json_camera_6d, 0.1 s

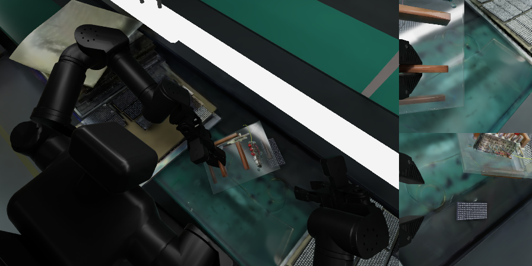R 347 181 836, -14 3 99, 96 -26 14, 51. L 77 108 939, 53 55 64, -84 41 34, 13. Camera 1030, 0 -49 -87
{"right": {"position": [0.347, 0.181, 0.836], "rotation": [-0.257, -0.966, -0.005, 0.956, -0.255, 0.142], "gripper": 0.051}, "left": {"position": [0.077, 0.108, 0.939], "rotation": [0.076, 0.726, -0.684, -0.843, 0.414, 0.345], "gripper": 0.013}}

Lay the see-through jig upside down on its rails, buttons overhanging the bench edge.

{"right": {"position": [0.347, 0.181, 0.836], "rotation": [-0.257, -0.966, -0.005, 0.956, -0.255, 0.143], "gripper": 0.050}, "left": {"position": [0.083, 0.082, 0.929], "rotation": [-0.042, 0.782, -0.622, -0.791, 0.354, 0.499], "gripper": 0.000}}
